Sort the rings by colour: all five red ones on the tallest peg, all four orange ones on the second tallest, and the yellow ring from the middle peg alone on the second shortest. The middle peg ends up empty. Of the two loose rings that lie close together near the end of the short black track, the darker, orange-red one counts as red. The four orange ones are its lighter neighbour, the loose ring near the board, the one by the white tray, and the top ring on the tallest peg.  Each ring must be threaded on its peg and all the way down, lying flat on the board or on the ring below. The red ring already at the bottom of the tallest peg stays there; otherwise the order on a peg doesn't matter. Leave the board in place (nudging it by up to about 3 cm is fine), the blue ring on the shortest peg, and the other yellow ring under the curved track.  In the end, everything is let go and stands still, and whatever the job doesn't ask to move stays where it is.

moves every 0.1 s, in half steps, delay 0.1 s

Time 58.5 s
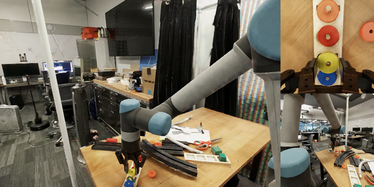C515 R491622377499600500597501477034

R500516500
R500516500
R500516500
R500516500
R500516500
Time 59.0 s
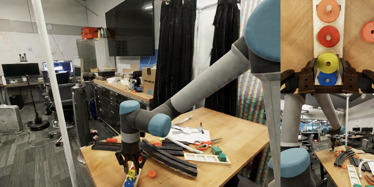C515 R491623377499600500597501477034

R500516500
R500516498
R502516498
R502514498
R500514500
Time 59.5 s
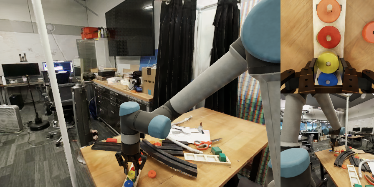C515 R491625377499600500597501477034

R500514500
R500514500
R500516500
R500514500
R500512500
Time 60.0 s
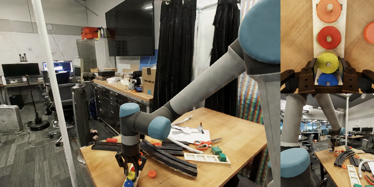C515 R490626377499600500597501477034

R502510498
R502508498
R502506498
R500504498
R500502500
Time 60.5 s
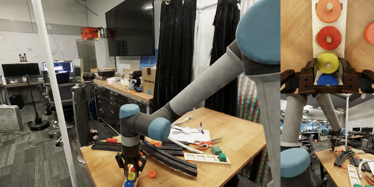C515 R491627377500600500597500477034

hold
hold
hold
hold
R500498500500500500520
R500498500500500500520
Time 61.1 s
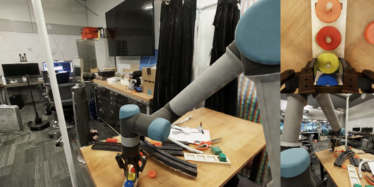C515 R491627377500600500597500477034

R500498500500500500520
R500498500500500500520
R500498500500500500520
R498498500500500500507
hold
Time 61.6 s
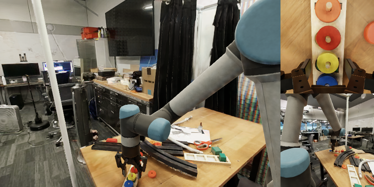C515 R491627377500600500597500477053

hold
R504498522
R514502560
R521504578
R520504568
R515504550
R509504529
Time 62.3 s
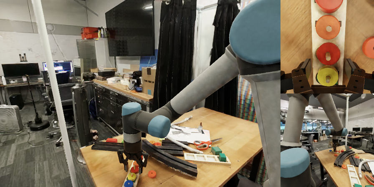C515 R493627385500600500597500477053

R504504516
R503504508
R502504504
hold
hold
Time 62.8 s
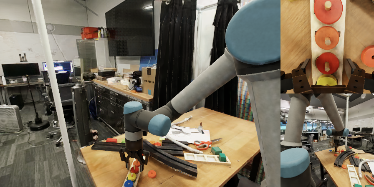C515 R493627387500600500597500477053

hold
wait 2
R500500498500500500460
R500500498500500500460
R500500498500500500460
hold
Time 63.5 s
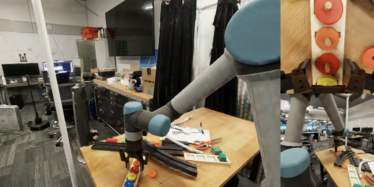C515 R493628387500600500597500477046

R500500498500500500460
R500500498500500500467
R500500498500500500467
R500500498500500500467
hold
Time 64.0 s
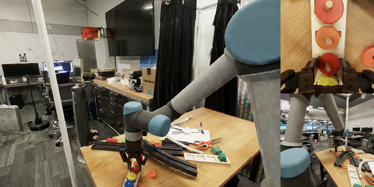C515 R493628387500600500597500477033

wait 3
R500488500
R500476500
R500464500
R500454502
R498458504
R496456504
R495454506
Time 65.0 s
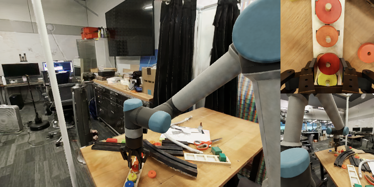C515 R494623386501600499597499477033

R495450506
R495446506
R495454506
R495466506
R495476506
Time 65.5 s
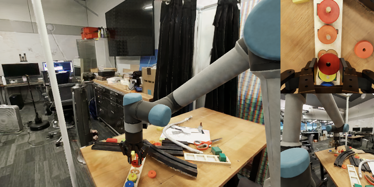C515 R494617386501600499597499477033

R495484506
R495490506
R495492506
R496494504
R498494504
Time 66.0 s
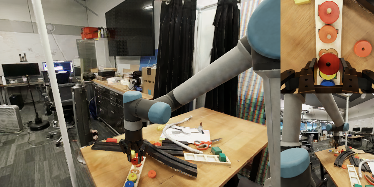C515 R493616386500600500597500477033

R498496502
hold
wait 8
R510496539
R532486612
R544480649
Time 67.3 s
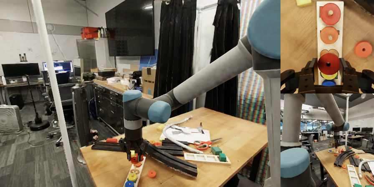C515 R494614389500600500597500477033

R540482632
R529488595
R517494556
R509498529
R503502512
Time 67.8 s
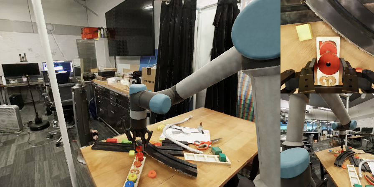C515 R499612406500600500597500477033

hold
R497504492
R495502489
R495502489
R497500490
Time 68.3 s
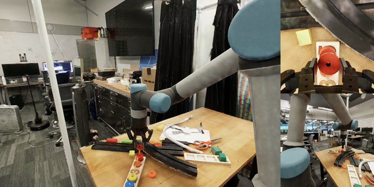C515 R499612407500600500597500477033

R499500492
R501502494
hold
hold
hold
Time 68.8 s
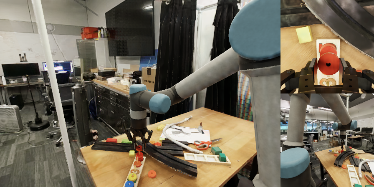C515 R498613405500600500597500477033

hold
R500496502
R500496504
R500502504
R500508504
R500510502
R500512502
R502514500
R502514500
R502514500
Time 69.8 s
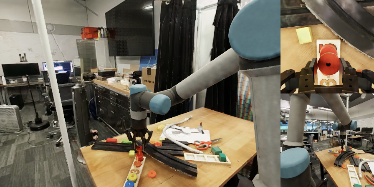C515 R498613406500600500597500477033

R502516500
R502516500
R500516500
R500516500
R500516500
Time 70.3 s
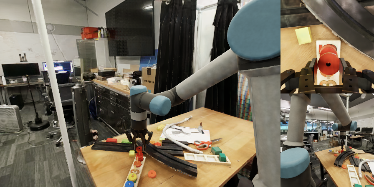C515 R498614406500600500597501477033

R500516500
R502518500
R502518500
R502518500
R500518500
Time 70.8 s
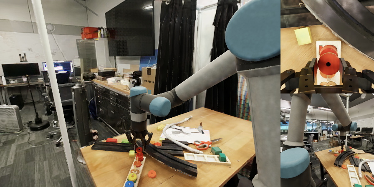C515 R498616406500600500597501477033

R500516500
R500516500
R500516500
R500516500
R500516500
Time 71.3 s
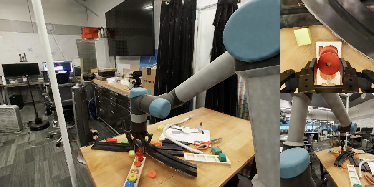C515 R498617406500600500597501477033

R500516500
R500516500
R502516500
R502514500
R502514500
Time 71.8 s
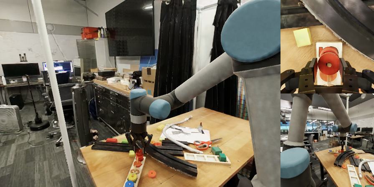C515 R498618406500600500597501477033

R502512500
R502510500
R500508500
R500508500
R500506500
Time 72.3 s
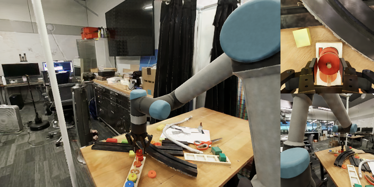C515 R498619406500600500597500477033

R500506500
hold
hold
hold
hold
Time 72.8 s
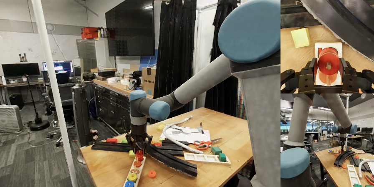C515 R498620406500600500597500477033

hold
R500496500500498500514
R500496500500498500512
R500496500500498500512
R500496500500500500512
R500484502502500500512
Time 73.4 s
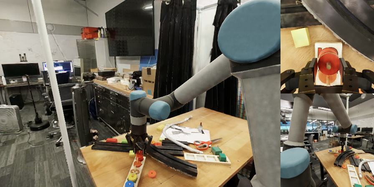C515 R498620406500600499598500478044

R500472502
R500462502
R500454500
R498460500
R498470500
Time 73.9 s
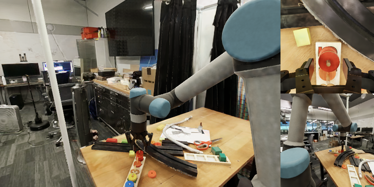C515 R499616406500600500598500478045

R498480500
R498488500
R498492500
R498496498
R498498498
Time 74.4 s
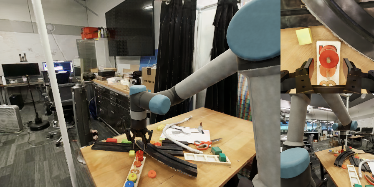C515 R498613406500600500598500478045

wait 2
R517498471
R557496411
R597500351
R610504336
R591508366
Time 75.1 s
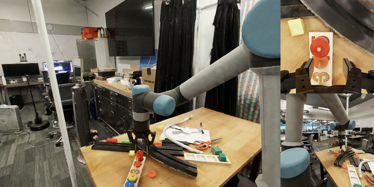C515 R505612395500600501597500478045

R563508410
R537508449
R519506474
R509506487
R507506493
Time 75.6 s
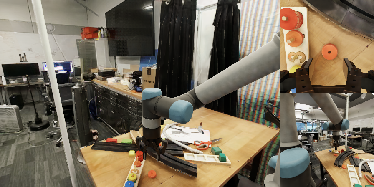C515 R512613384500600501597500478045

R504504496
R502504498
hold
hold
hold
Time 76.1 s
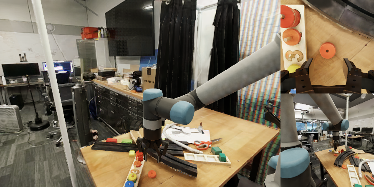C515 R513613384500600500597500478045

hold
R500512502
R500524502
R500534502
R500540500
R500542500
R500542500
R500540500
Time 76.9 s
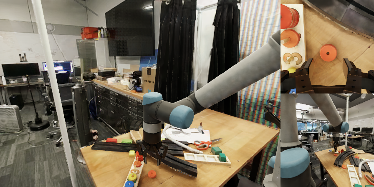C515 R513618384500600501597500478045

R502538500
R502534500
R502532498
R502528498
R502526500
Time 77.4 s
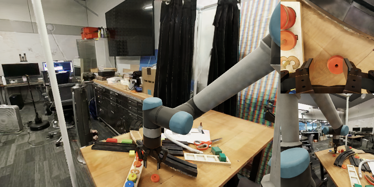C515 R513623384500600501597500478045

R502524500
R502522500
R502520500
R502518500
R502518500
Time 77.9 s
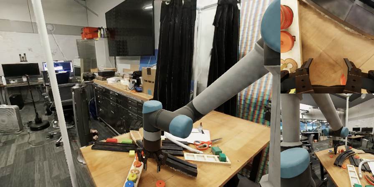C515 R513626384500600501597500478045

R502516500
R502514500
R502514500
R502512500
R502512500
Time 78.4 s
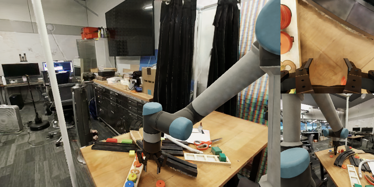C515 R513628384500600501597500478045

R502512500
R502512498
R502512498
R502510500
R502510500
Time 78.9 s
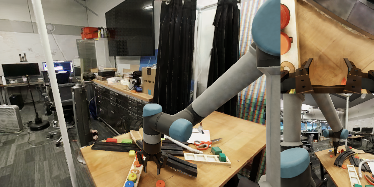C515 R513629384500600501597500478045

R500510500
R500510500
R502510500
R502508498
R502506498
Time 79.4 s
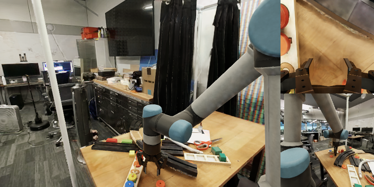C515 R513630384500600501597500478045

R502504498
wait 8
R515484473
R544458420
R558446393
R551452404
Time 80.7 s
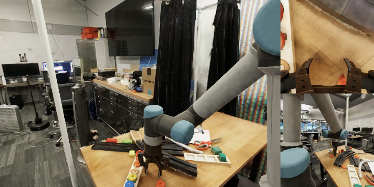C515 R516628379500600500597500478045

R539464429
R522478458
R510488479
R505492488
R501496494
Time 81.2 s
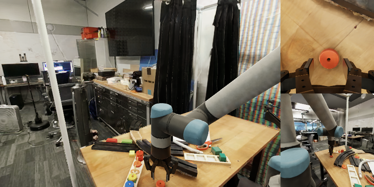C515 R520624370500600500597500478045

R500496498
hold
hold
hold
hold
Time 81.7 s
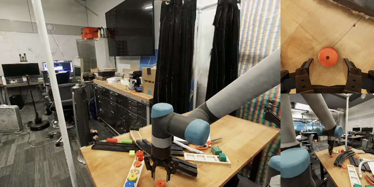C515 R521624370500600500597500478045

hold
R500506502
R500512502
R500516502
R500518500
R502520500
R502518500
R502518500
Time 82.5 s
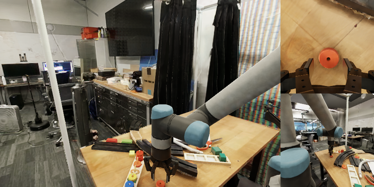C515 R520626370500600501597500478045

R502516500
R502516500
R502514500
R502514500
R502512500
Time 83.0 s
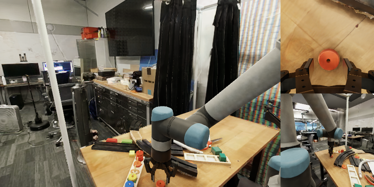C515 R520627370500600501597500478045

R502512500
R502512500
R502512500
R502512500
R502512500
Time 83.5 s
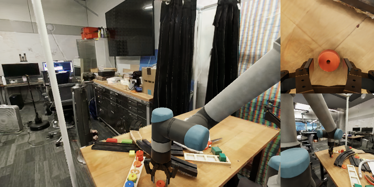C515 R520629370500600501597500478045

R502512500
R502512500
R502512500
R502510500
R502508500
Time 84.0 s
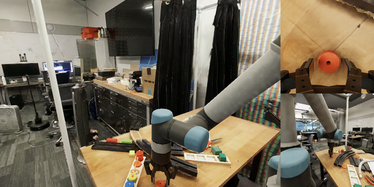C515 R520630370500600501597500478045

R502506500
R502506500
R502504500
R502504500
hold
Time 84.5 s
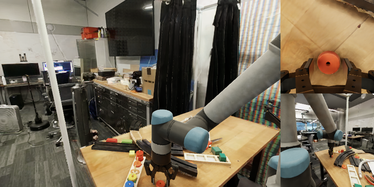C515 R521631370500600500597500478045

hold
hold
hold
R500498500500500500460
R500498500500500500460
R500498500500500500460
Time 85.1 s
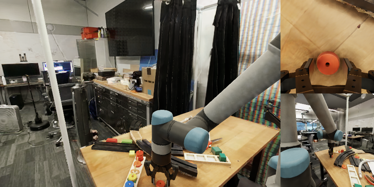C515 R521631370500600500597500478045

hold
R500498500500500500462
R500494500500500500465
R498496500500500500465
R498496500500500500465
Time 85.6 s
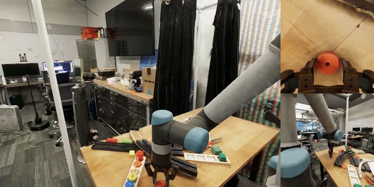C515 R521631370501600500597499478035

R498496502
R496496502
R496496502
R496496502
R496484502
R498472502
R498462500
